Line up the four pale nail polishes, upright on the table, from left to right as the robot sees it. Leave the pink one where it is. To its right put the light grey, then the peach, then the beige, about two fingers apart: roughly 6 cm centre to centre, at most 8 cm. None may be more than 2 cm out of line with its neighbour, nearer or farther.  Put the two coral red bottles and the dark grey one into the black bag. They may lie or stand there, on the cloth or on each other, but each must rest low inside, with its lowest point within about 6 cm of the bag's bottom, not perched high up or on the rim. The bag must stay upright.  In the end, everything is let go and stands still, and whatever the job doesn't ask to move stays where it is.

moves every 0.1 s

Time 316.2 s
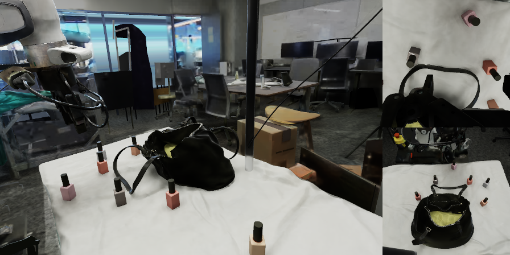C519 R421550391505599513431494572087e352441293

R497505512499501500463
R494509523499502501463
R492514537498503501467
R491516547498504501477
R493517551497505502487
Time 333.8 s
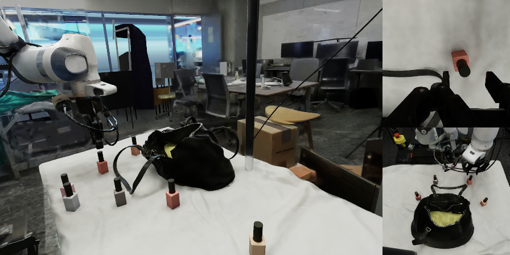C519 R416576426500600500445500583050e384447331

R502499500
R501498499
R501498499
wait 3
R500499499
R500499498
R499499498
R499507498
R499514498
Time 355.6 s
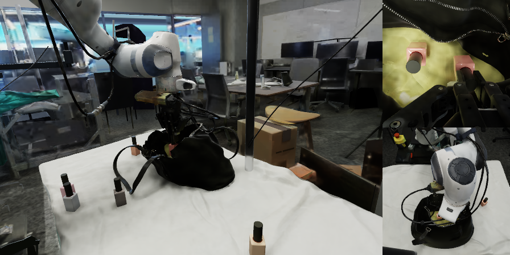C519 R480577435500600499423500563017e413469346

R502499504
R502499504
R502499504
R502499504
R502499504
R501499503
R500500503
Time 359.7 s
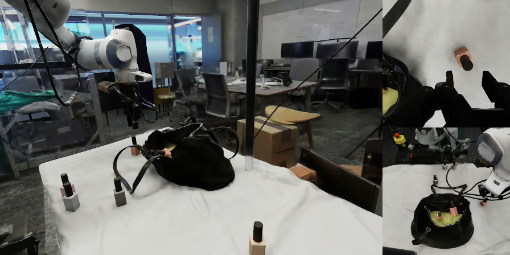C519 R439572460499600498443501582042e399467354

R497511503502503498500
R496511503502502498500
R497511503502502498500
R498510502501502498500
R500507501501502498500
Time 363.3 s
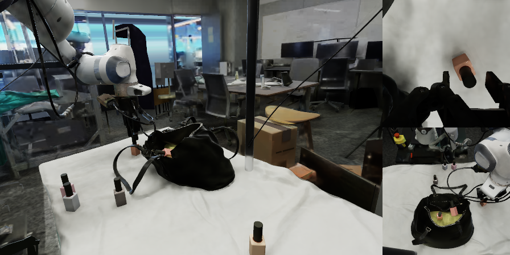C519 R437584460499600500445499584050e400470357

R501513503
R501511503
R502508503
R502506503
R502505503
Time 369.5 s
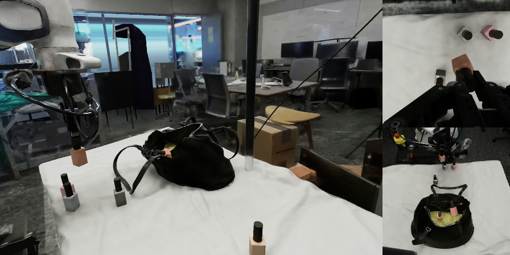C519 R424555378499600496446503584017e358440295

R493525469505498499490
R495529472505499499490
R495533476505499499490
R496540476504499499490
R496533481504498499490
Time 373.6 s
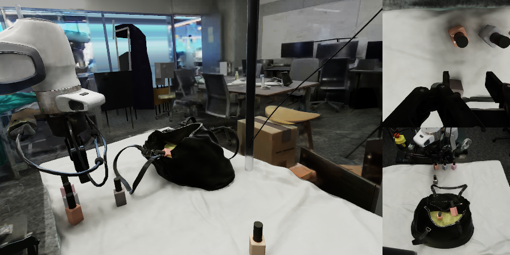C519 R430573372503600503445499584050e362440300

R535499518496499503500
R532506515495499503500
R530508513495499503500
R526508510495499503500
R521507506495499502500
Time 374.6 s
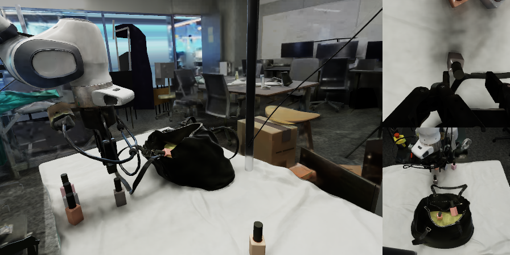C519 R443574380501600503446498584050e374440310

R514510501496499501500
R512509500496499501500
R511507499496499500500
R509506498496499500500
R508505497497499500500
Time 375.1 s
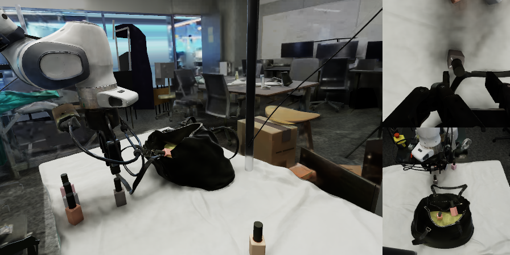C519 R444575381500600503446498584050e376441312

R507505497497499500500
R507505496497499500500
R506504497497499500500
R504503499
hold
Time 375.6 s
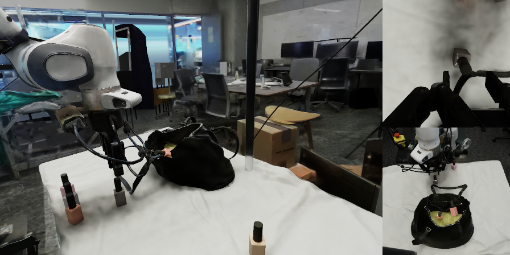C519 R446576380501600500444500583050e378441313

hold
R497499501
R497499500
R498499500
R498499499
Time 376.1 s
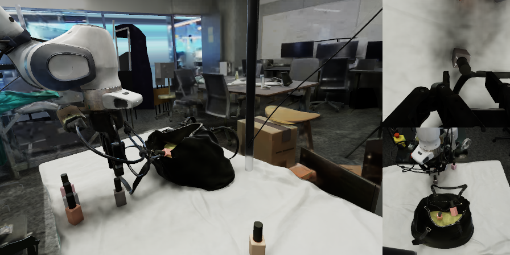C519 R446576381500600500444500583050e379441314

R499499499
hold
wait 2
R499507499
R499514499
R499519499
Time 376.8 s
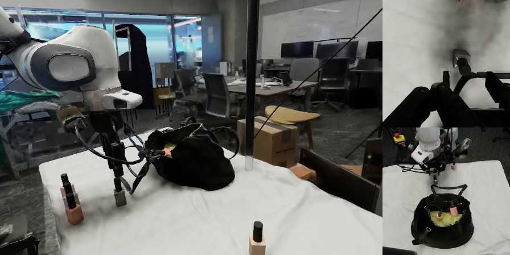C519 R446577380500600499445501583050e379441314

R499522500
R501522501
R501520502
R502518502
R502517502
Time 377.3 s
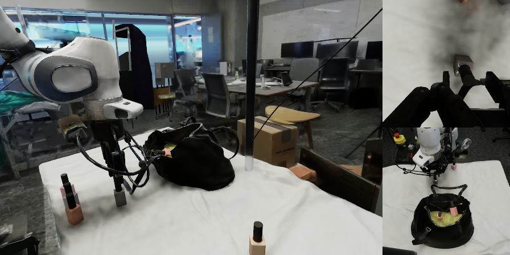C519 R445583380499600498445501583050e382442317

R502516502
R502515502
R502512502
R502509502
R502507502
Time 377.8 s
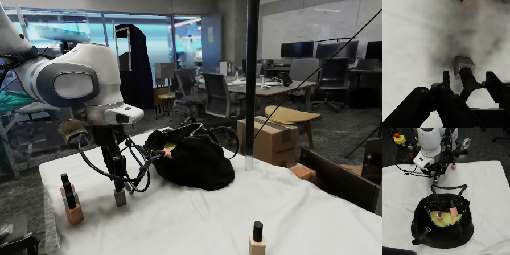C519 R445585380499600498445501583050e384443319

R502505502
R501505501
R500503500
hold
hold
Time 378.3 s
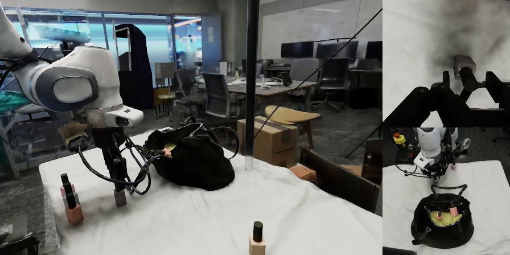C519 R446587380500600500445500583050e385443319

hold
hold
R500499500500500500460
R500499500500500500460
R500499500500500500460
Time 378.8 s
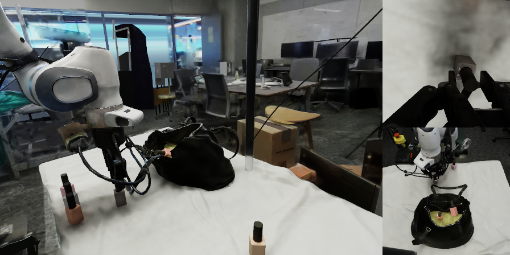C519 R446587380500600500445500583031e384443319

R500499500500500500464
R500499500500500500474
R500499500500500500483
R500499500500500500483
R500486500500500500483
R501474501
R502453503500503500490
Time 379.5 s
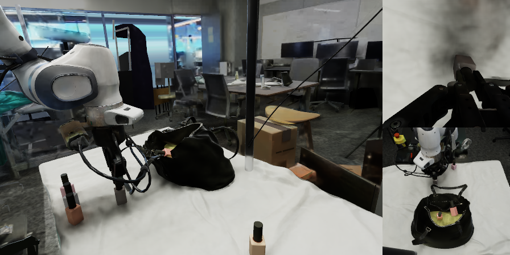C519 R446585381501600500445500583017e383443318

R503436504500506501490
R508425510500509501490
R511420515500511501490
R520429526500512502490
R528440536500513502490
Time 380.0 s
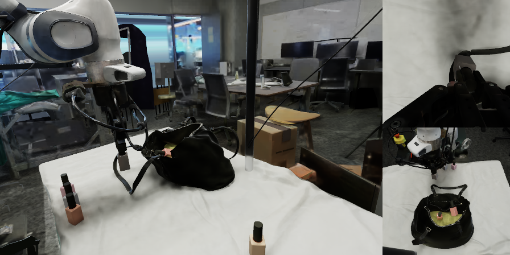C519 R451559386503600501455500589017e375440311

R531464541499512503490
R532484543498510504490
R533500544498509504490
R525507534497506504490
R525512534497506504490
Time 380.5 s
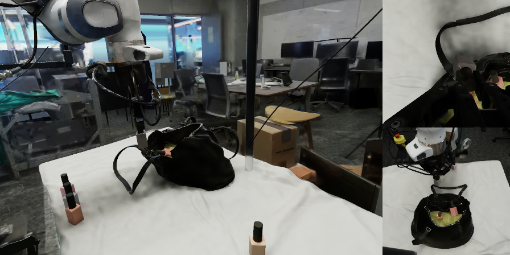C519 R462552399503600502467499594017e383442318

R526513535498506503490
R529513539498507503490
R522510531498505503490
R523512533498505503490
R524514535498506503490
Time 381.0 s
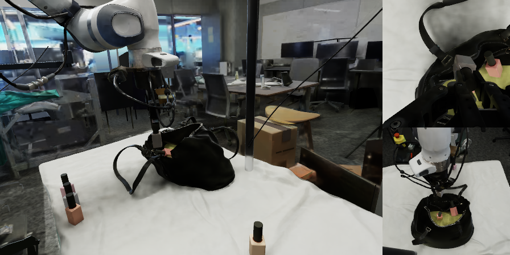C519 R471557409502600501475499597017e393448327

R528515539498507503490
R522513531498505503490
R523517532498505503490
R524520532498506503490
R527522536498507503490
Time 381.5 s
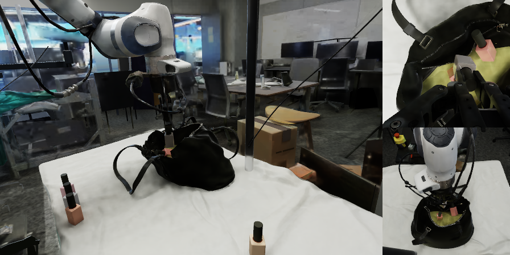C519 R479562419502600501483499599017e401455336

R521517529498505503490
R520521526498504502490
R517521522498503502490
R516521520498502502490
R514519518498502502490
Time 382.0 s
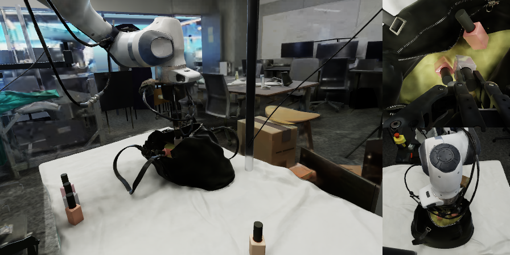C519 R486570427502600501488499599017e408463343

R511514514
R508513510
R505511507
R503511506
R503511505
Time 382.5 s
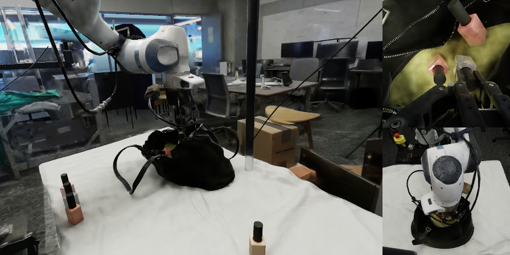C519 R488574430501600501490499599017e411467346

R503511505
R503511505
R503511505
R503508504
R503505504
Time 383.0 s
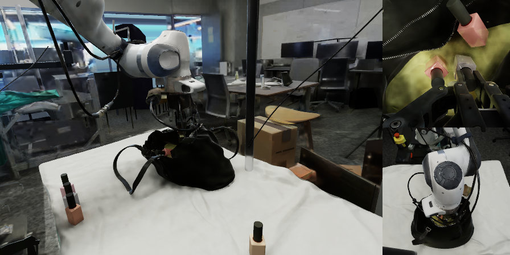C519 R488577430501600500490500599017e412469347

R503503504
R503502504
R502502504
R502502503
R501502503
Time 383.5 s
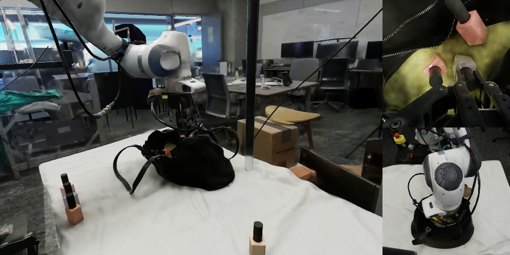C519 R489578431501600500489500599017e413470348

R500502501
hold
hold
hold
hold
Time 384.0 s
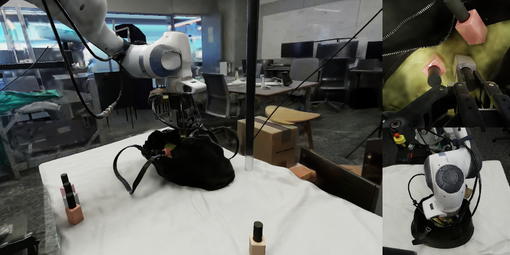C519 R489578431500600499489501599017e413471348

hold
hold
R499500500501500501525
R499500500501500501525
R499500500501500501525
R499500500501500501516
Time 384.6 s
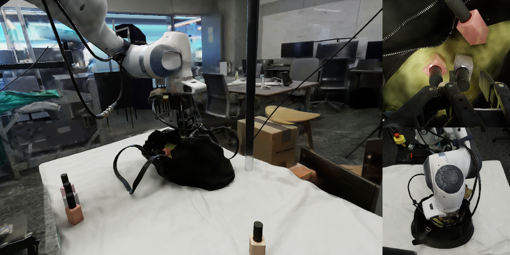C519 R489578431500600499490501599038e413471348

R499487500501499500507
R500474500
R503456491501497500500
R506440483501495500500
R511438464501493501500
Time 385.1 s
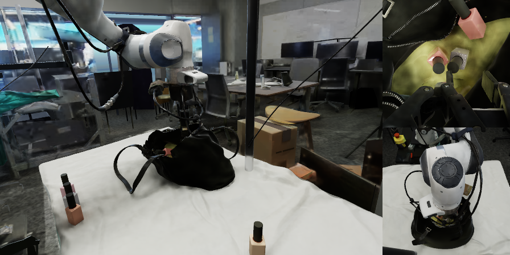C519 R491568430501600499488501599042e412468346

R515443449501491501500
R515461442500491501500
R512478441500491501500
R507490444500492501500
R499497460500494501500
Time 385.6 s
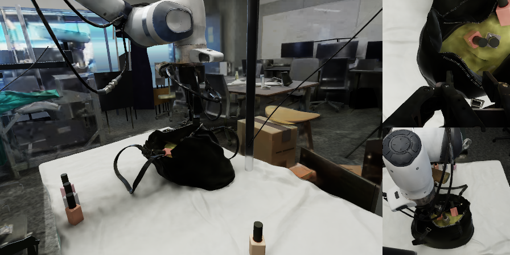C519 R500556412500600499479501598042e411461337

R499500462500494501500
R502501461501493500500
R506502456501492500500
R504500464502494499500
R506502463502494499500
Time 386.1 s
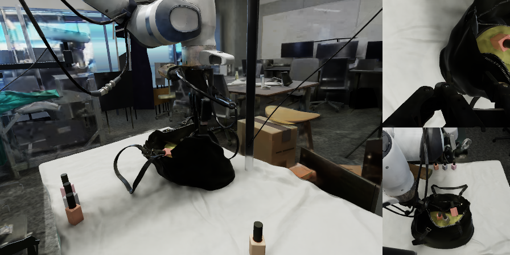C519 R504557398498600498473502596042e411459332

R506504462502494498500
R508506458502493498500
R504504467502494498500
R505505465502494499500
R505506463502493499500
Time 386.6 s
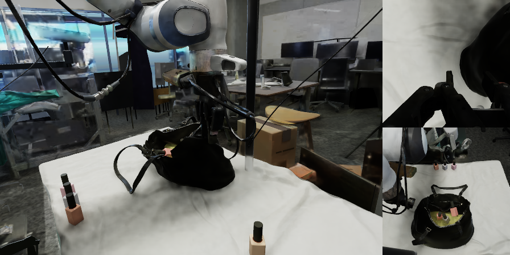C519 R509560386498600498468501595042e412457328

R508508459502492498500
R505506468502494498500
R505506466502494498500
R505507465502493498500
R508508460502493498500
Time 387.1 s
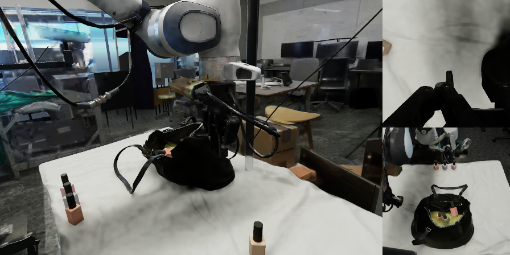C519 R514564372498600498461501592042e413457325

R505505468502494498500
R506506467502494498500
R507507466502493498500
R509509461502493498500
R506507470502494498500
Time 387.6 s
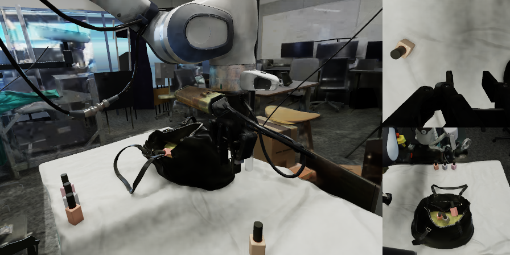C519 R518567359498600498456501590042e415457321

R508508468502494498500
R510510467501493498500
R512512463501493498500
R510511472501494498500
R510512473502494498500
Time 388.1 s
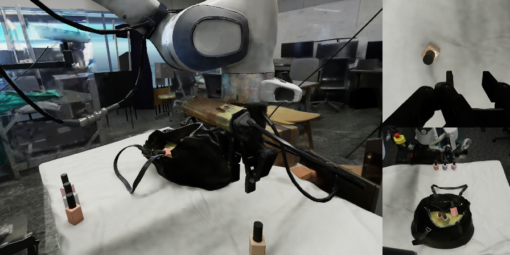C519 R523569346498600498451501587042e417458318

R509511476502494498500
R509510477502495498500
R509509479501495498500
R507507485501496498500
R507508489501496498500
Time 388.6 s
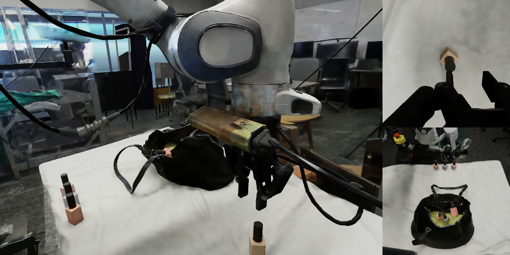C519 R525572338498600499447500585042e419459316

R506508493501497498500
R506509494501497498500
R507509493501498498500
R507508493501498497500
R508508493502498497500
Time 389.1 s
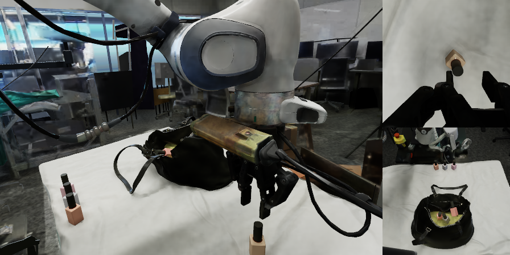C519 R526575335498600498447500585042e420460315

R507507494502498498500
R505506495501498498500
R505504497501498498500
R505502500501498498500
R505501500501498497500
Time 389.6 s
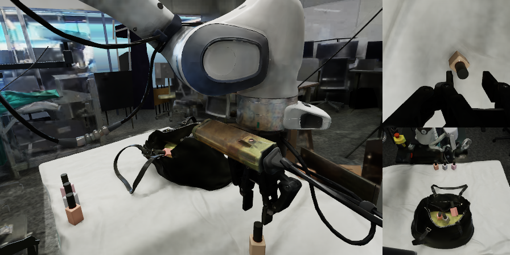C519 R526576333498600499446500584042e421460315

R505501500501498497500
R505501500501498498500
R502501500
hold
hold
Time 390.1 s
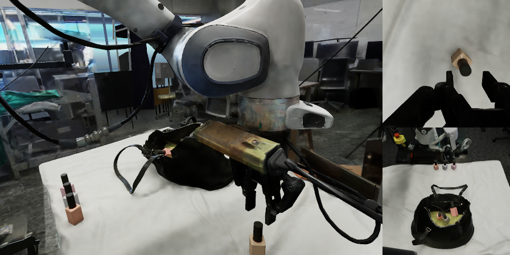C519 R528576333499600499445500584042e421460315

hold
R499501502
R498500502
R498500501
hold
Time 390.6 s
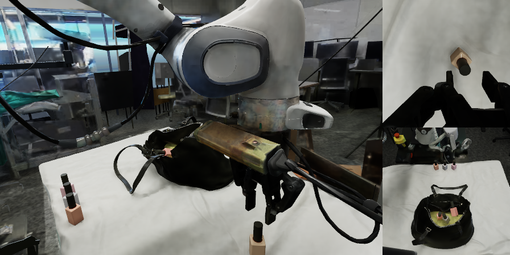C519 R528576334500600500445500583042e421461315

hold
hold
R499508500500500500508
R499515500500500500508
R499519500500500500506
R500520500
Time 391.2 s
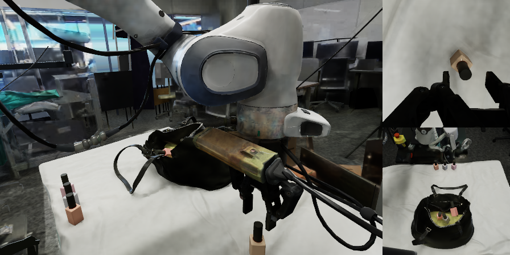C519 R527580334499600500445500583050e422461315

R501518500
R501514500
R501511500
R501509500
R501509501
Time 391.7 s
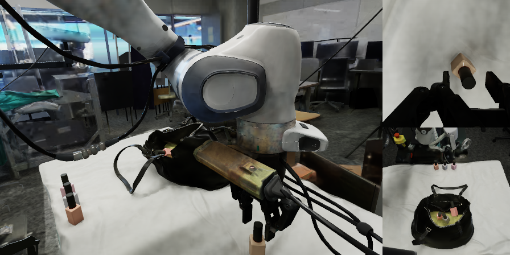C519 R527585333499600500445500584050e424463315

R501508501
R501506501
R501504500
R501502500
hold
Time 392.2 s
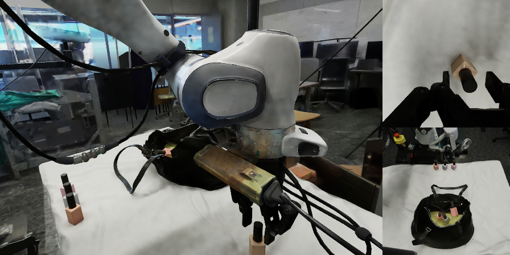C519 R527587334499600500445500583050e425464316

hold
hold
R501500500500500500460
R501500500500500500460
R501500500500500500460
R501500500500500500464
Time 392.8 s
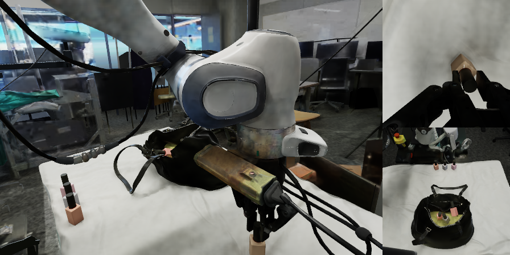C519 R527587334499600500445500583022e425464316

R501500500500500500474
R501500500500500500483
R501500500500500500483
R496488501500500500483
R492477502
R479470504
R465465507
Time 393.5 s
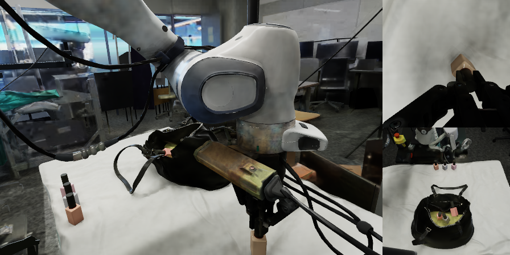C519 R527584334501600500445500583017e423462315

R454466507
R444471507
R438477507
R435481507
R449486504499503500490
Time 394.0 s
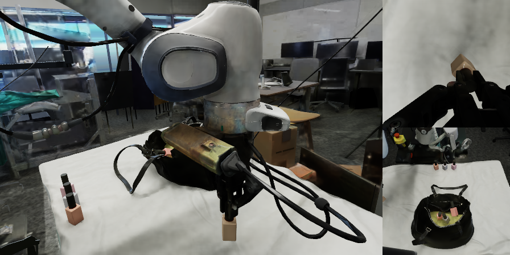C519 R512577338499600501443499582017e412453314

R450489504499503499490
R449491504499503499490
R444492505498503499490
R455491504498503499490
R454491504498503498490
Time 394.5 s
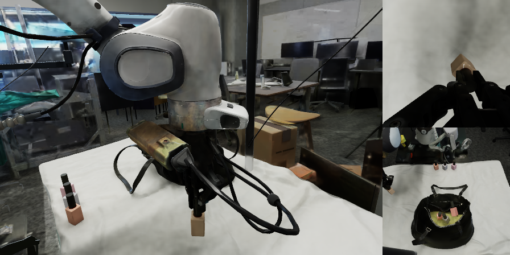C519 R498576341498600501443498582017e402448313

R452491504498502498490
R446492504498502498490
R456492502498502498490
R454491502498502498490
R453491502498502498490
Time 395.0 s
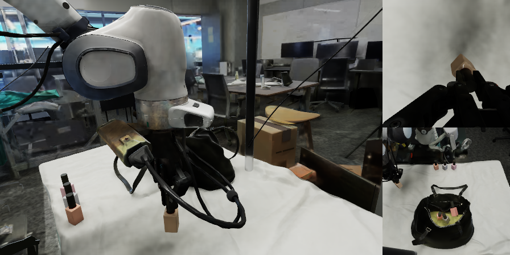C519 R484576343498600501443498582017e392444311

R447492503498502498490
R458492502498502498490
R456492503498502498490
R454492503498502498490
R448493504498502498490
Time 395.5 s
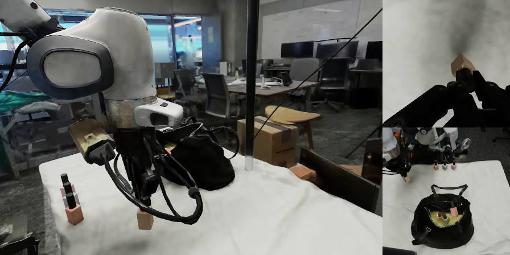C519 R470576346497600501443498582017e382441309

R458493502499502497490
R456493503499503497490
R454494503499503497490
R448495505499503498490
R459495504500503498490
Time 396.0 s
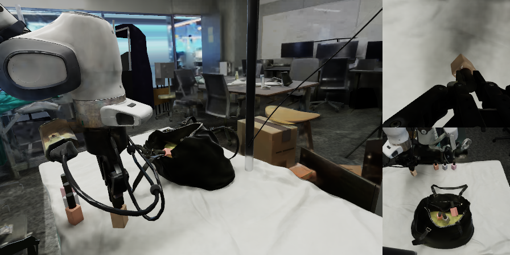C519 R455576348498600500443499582017e372440306

R457497504500503498490
R456499504500503498490
R450502506500503498490
R460501504500503498490
R463504503500502497490
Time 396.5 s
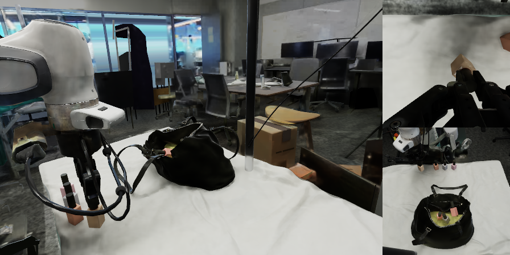C519 R441578351498600499443499582017e363440304

R468507502500503497490
R470509502500503498490
R472509503500503498490
R479506502500503498490
R484506501501503498490
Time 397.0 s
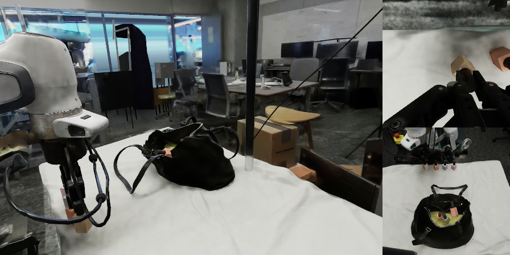C519 R433582352499600499443500582017e361440303

R488506500501503498490
R490507500
R490507501
R490508502
R490510502
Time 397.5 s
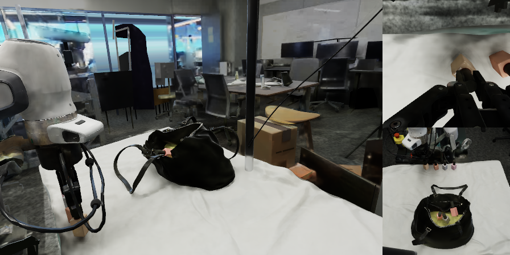C519 R432584351500600500443500582017e361440303

R491510503
R492508502
R493506502
R494503503
R494502503
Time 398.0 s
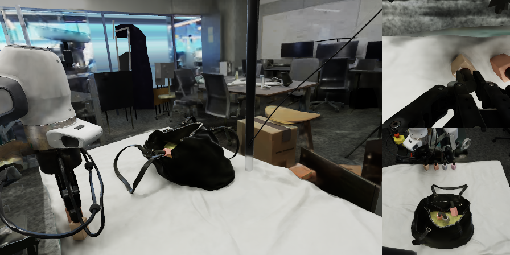C519 R431586351500600500443500582017e362440304

R494501503
R494501503
R495501502
R496501501
R498500499
